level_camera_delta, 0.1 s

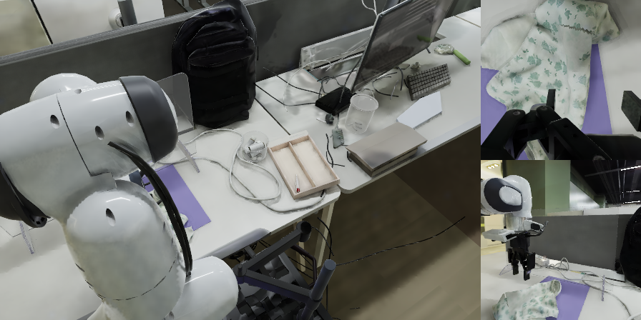R -318 857 515, 1 100 0, -95 1 -32, 70. Camera 981, 0 75 67, 100 0 0

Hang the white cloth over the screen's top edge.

R500510499500500500499
